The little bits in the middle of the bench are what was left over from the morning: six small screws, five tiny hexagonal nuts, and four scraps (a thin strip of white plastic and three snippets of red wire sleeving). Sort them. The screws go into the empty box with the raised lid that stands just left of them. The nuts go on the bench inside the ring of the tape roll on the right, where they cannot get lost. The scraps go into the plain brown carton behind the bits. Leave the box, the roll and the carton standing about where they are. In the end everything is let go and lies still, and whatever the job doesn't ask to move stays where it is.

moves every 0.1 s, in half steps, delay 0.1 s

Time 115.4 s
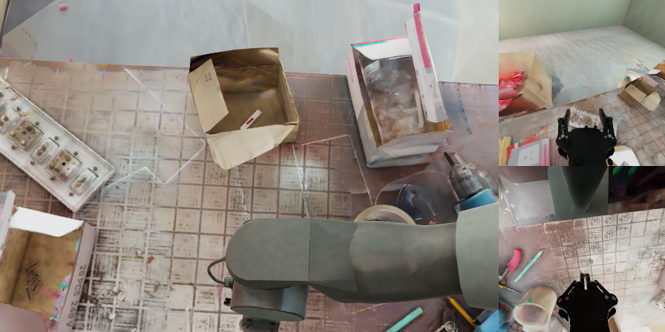C572 R505730280499600500402499519004e577625274 L421684341530556577594498465071e369672221

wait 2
R523486512500496500497
R548476526502490500497
R555476533504492500497
R557476529504494500497
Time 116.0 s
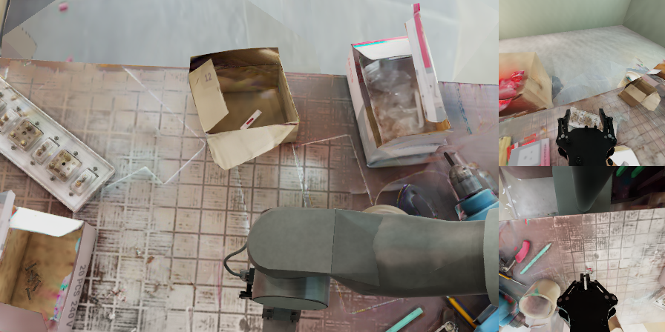C572 R511727282499600501401499514004e582623271 L421684341530556577594498465071e369672221

R559474531506492499497
R553478530504492500497e535472467
R553480530504492500497e535476467
R561478535506490499497
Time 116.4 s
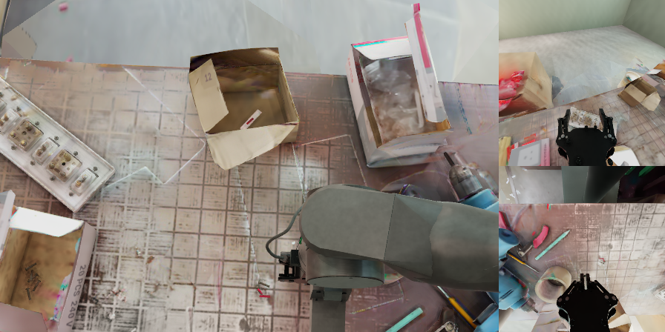C572 R522723288499600503400499507004e591619265 L421684341530556577594498465071e369672221

R542486524504494502497
R540490523504494502497
R548490526504488500497
R555490531506488499497
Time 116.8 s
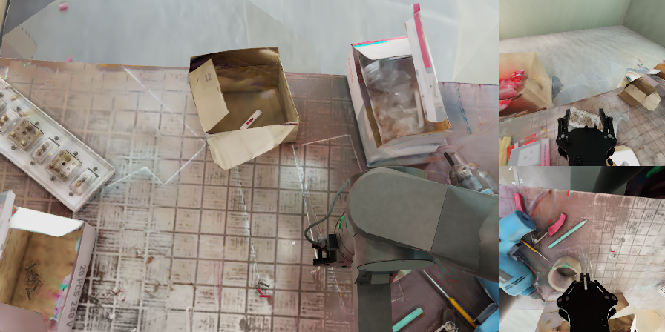C572 R531720293498600506400498499004e597618259 L421684341530556577594498465071e369672221

R551494530506488499497
R544502524506488499497
R540508523506488499497e530532479
R525522516504488500497e523538488
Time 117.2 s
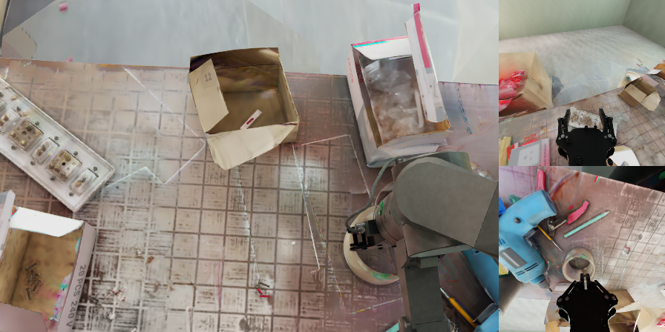C572 R541719298498599510401500489004e603619254 L421684341530556577594498465071e369672221

R511532509502490502497
R502534504500494502497
R500530504
R500520502
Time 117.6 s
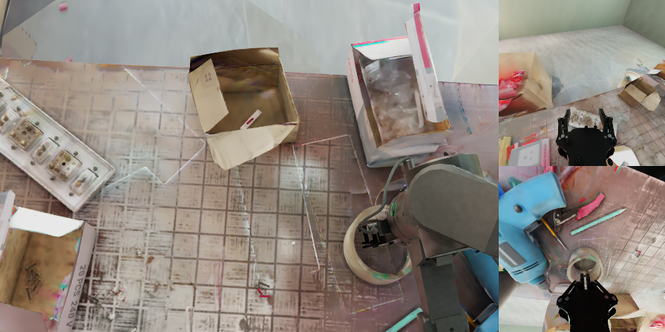C572 R543725301497599512401499483004e606625253 L421684341530556577594498465071e369672221

R500516502
R500516504
R500518502e501520506
R500512500e502518504
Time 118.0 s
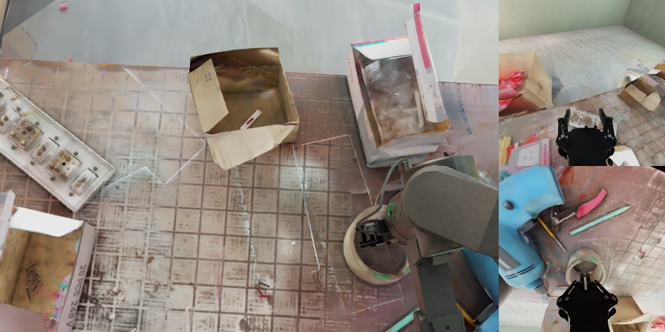C572 R543728301497599512401499483004e605626254 L421684341530556577594498465071e369672221

R498512502
R500514504
R498514504
R498508502
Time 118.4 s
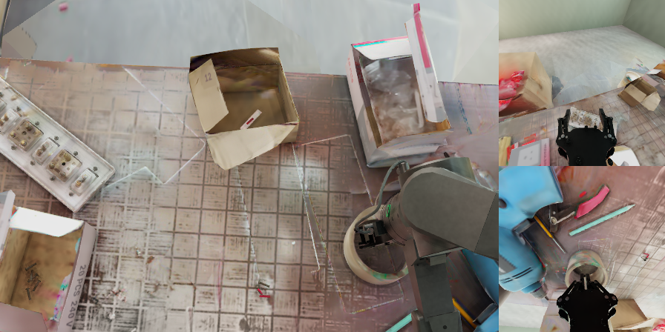C572 R543730302497599512401499483004e605629255 L421684341530556577594498465071e369672221

hold
hold
hold
R500498500500500500517
R500496500500500500517
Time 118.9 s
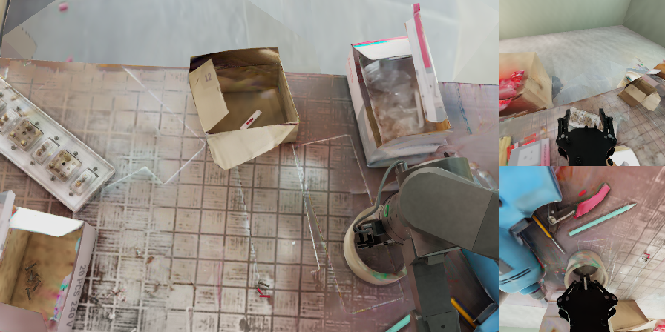C572 R543731302497599512401499483005e605629255 L421684341530556577594498465071e369672221

R501468494500500500514
R501442488
R474438482500502500500
R449446472
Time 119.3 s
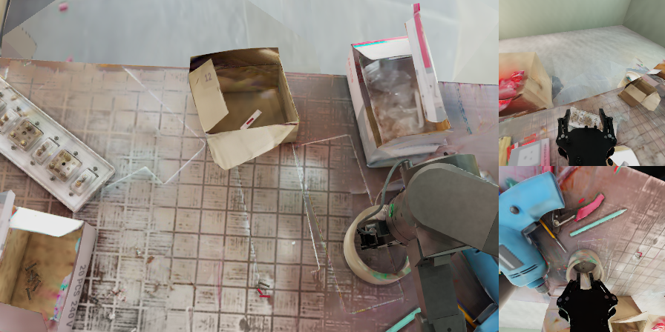C572 R542723299497599511401499485020e605626254 L421684341530556577594498465071e369672221

R435474469498502498500
R433500472
R454508480498500500500
R458514476496500500500
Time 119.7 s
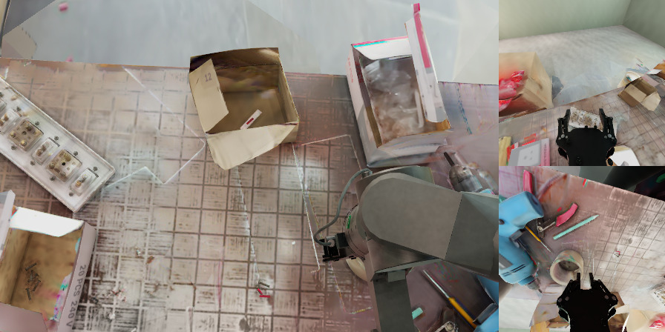C572 R531720294498599510401499487020e599622259 L421684341530556577594498465071e369672221

R450518476496504500500
R448522474494504499500
R454524476494504499500
R458524479
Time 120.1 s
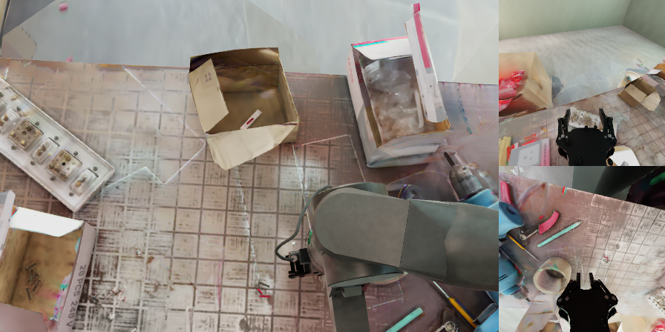C572 R522724290498600507400499490020e593623265 L421684341530556577594498465071e369672221

R462524479496504500500e456496528
R466522483494506499500e458494524
R473518488496504496500
R475518488496504498500
